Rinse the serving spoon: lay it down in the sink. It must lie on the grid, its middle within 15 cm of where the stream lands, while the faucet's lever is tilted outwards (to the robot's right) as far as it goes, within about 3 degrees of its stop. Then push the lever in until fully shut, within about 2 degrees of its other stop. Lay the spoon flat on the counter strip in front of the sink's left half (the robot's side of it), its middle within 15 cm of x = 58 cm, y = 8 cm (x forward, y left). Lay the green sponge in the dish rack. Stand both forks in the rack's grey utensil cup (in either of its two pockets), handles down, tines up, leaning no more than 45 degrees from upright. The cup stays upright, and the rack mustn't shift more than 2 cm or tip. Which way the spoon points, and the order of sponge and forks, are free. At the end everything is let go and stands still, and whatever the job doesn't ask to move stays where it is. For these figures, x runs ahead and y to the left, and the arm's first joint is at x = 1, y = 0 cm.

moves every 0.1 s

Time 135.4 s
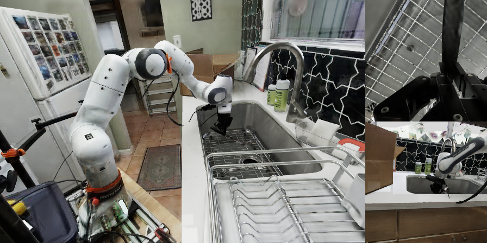C526 R546642481497600507580498560016e461521415

R479439486496474501490
R479439485496473500490
R479441484496473500490
R479443483497473500490
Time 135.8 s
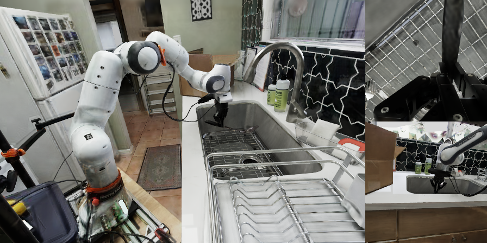C526 R542628482495600506561498579016e457515412

R477444482497473500490
R475445481496472499490
R471446481496472499490
R467446482496472499490
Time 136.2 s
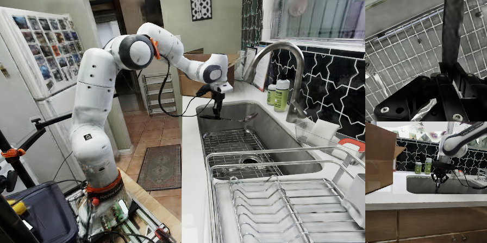C526 R538617482494600506540497592016e453510408

R461446482496473499490
R457447481496473499490
R466459479496481498490
R477472478495489498490
